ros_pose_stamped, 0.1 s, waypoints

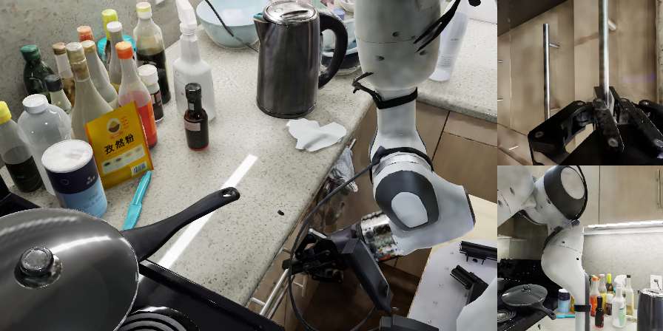R 360 -20 -87, 73 37 -58, 62 1 79, 13. Camera 166 477 669, 37 -64 -68, -86 -50 0
pose: {position: {x: 0.3598, y: -0.0199, z: -0.0865}, orientation: {x: 0.565, y: 0.684, z: 0.422, w: 0.186}}
gripper: {position: 0.0128}

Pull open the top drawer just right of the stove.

pose: {position: {x: 0.3384, y: -0.0214, z: -0.0841}, orientation: {x: 0.594, y: 0.698, z: 0.384, w: 0.114}}
gripper: {position: 0.0002}
